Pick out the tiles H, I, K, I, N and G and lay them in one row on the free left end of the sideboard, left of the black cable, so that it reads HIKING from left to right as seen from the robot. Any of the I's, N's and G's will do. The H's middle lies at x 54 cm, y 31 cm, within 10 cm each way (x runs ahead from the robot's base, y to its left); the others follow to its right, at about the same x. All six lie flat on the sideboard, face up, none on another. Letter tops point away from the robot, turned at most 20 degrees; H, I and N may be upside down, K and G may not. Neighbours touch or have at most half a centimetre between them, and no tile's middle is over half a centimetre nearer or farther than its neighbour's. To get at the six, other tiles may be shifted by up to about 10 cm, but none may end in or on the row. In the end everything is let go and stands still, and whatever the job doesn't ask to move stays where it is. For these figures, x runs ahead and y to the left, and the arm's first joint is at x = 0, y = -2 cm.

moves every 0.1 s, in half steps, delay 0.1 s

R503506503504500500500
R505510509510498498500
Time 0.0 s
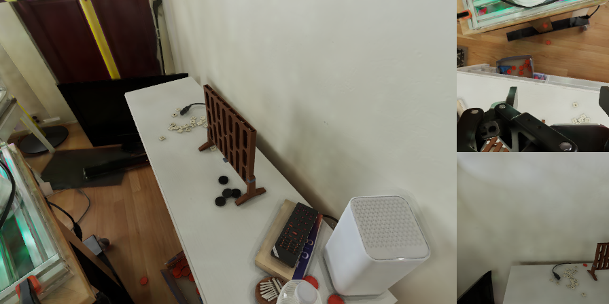C544 R404511374494597476446517582088e336445296

R519538531516494498500
R533564548519492497500
R547598571522486499500
R558622590522482501500
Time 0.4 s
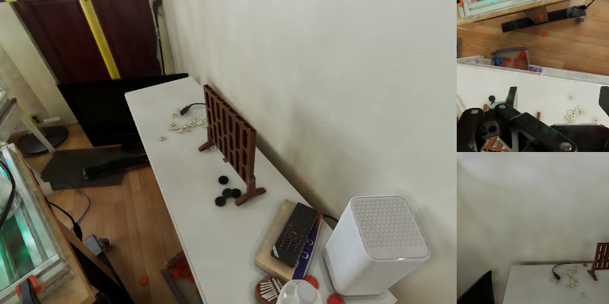C544 R408518380498598483444513582088e338443298

R564638601519480502500
R568646607518478504500
R568648612517478506500
R569646614517478506500
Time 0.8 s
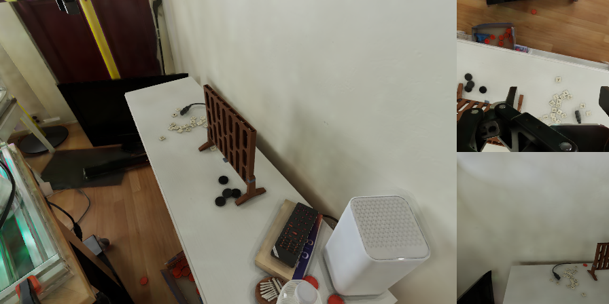C544 R419538394501600492436507577088e348439307

R571646615515478505500
R573646616514478504500
R576644620507478503500
R579642621503478503500
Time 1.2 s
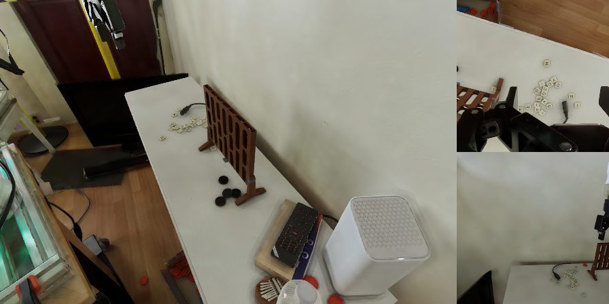C544 R427557407501600499430502571088e363437322

R585644624501476503500
R588648625499476502500
R593650625499476502500
R595652626500476500500
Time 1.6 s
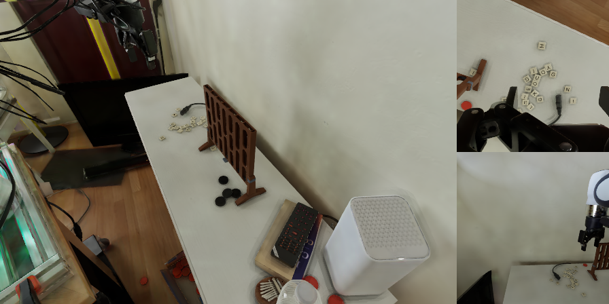C544 R436577422500600500423500564088e383442342

R595652626500478500500
R593652625500478500500
R584652615500480500500
R579650603501480498500
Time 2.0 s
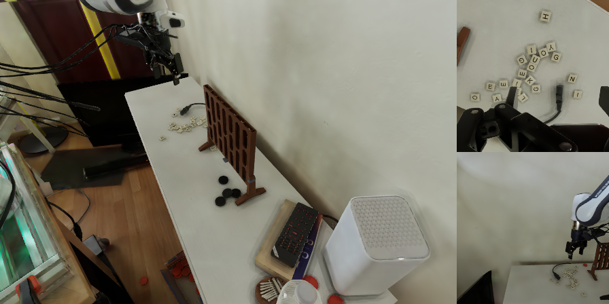C544 R447598437499600500417499556088e400457360

R561636578500484496500
R549620557500488496500
R534582537500492496500
R525548527502494496500
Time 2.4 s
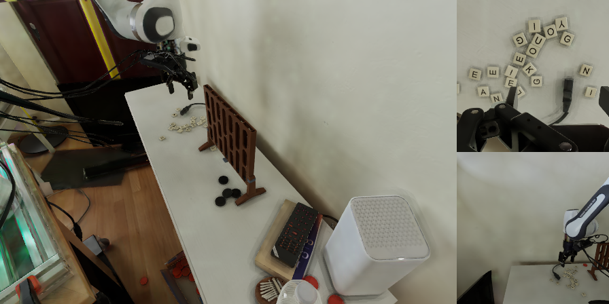C544 R453618446498600499414499551088e410474371

R522518519502496496500
R520502513500496496500
R517496510500496496500
R515496507500496496500
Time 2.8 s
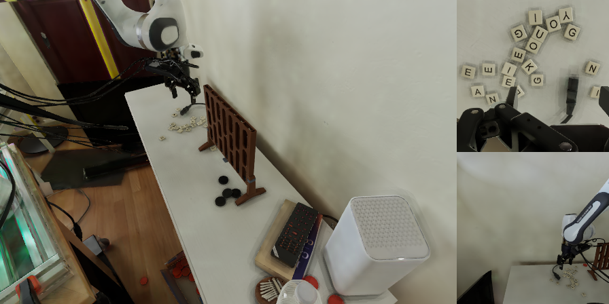C544 R455623449498600500414498551088e412479373

R511498505500496496500
R510498502500496496500
R509500504
R505500502
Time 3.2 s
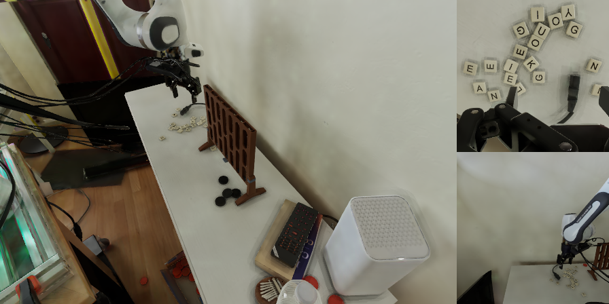C544 R456622449499600500413499550088e411479373

R504500502
hold
hold
hold
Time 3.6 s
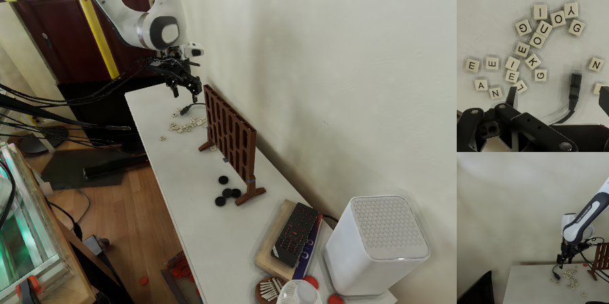C544 R456622449500600500413500549088e411479374

hold
hold
R507552503499500502460
R516606507499502502460
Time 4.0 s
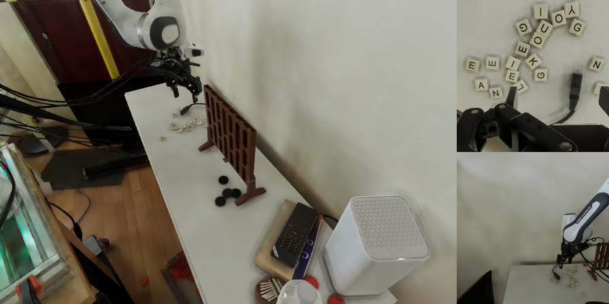C544 R456623449500600500413500549085e412482375

R525610513500504500460
R531598518500504500460
R527566519500504500462
R520536520500502500472
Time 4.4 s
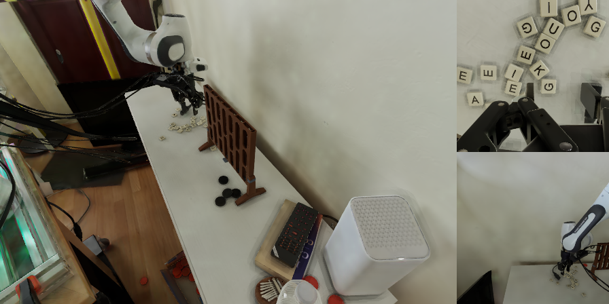C544 R459636449499600499414500550050e414490377

R512518517501502498482
R507510510500500500492
R502506505
R501504503
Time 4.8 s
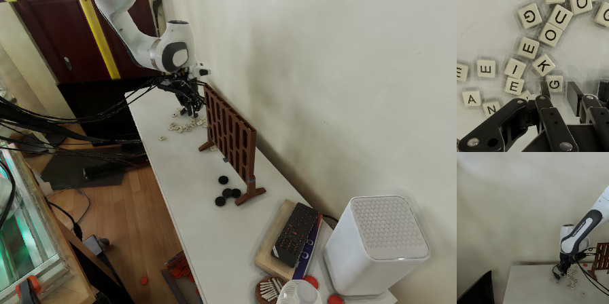C544 R461640451500600500414500551027e415495379

hold
hold
hold
hold
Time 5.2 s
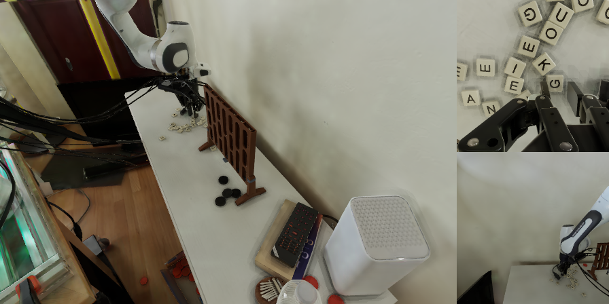C544 R461641451500600500414500551027e415496379

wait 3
R498504499
R500508500
R500510500
R500512500
R499510497
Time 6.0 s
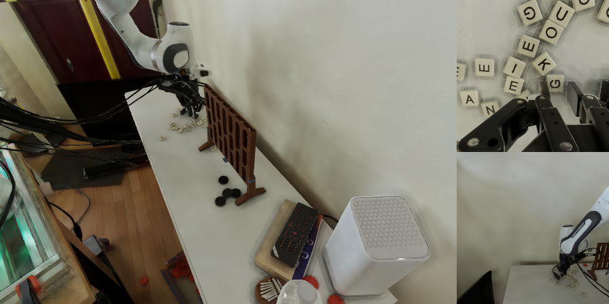C544 R461642451500600500414500551027e415496379

R499508497
hold
hold
hold
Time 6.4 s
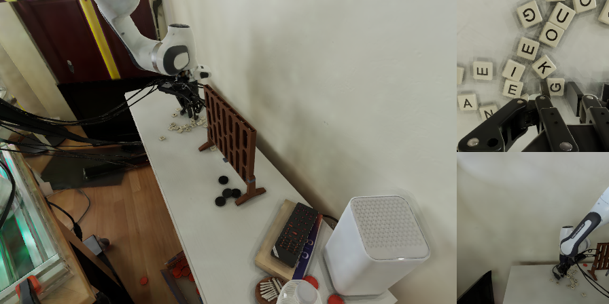C544 R461643451500600500414500551027e416497379

hold
R500498500500500500473
R500498500500500500473
R500486500500500500476
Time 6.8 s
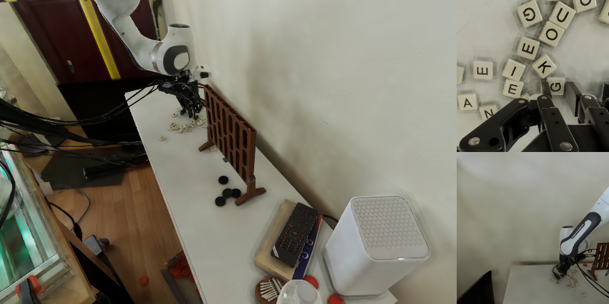C544 R461643451500600500414500551021e416497379

R500474500500500500482
R501458498500500500482
R497444497500500500482
R490436493500496500490
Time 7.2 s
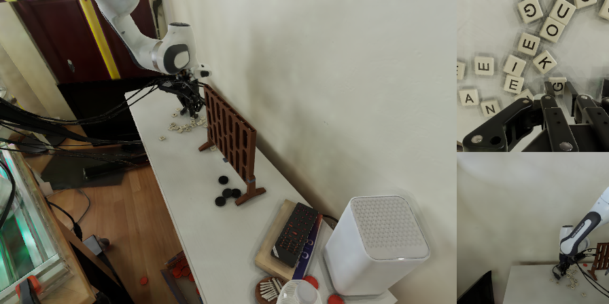C544 R462641452500600500414500551018e415497379

R480434491497490501490
R451444487497464503490
R425456486497442503490
R403468487498422504490
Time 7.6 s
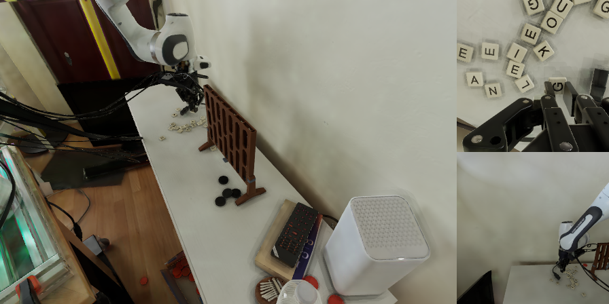C544 R460634454501600500408501539018e414492378

R391474484498410504490
R388480485501402503490
R389484488503398503490
R391498488505396502490
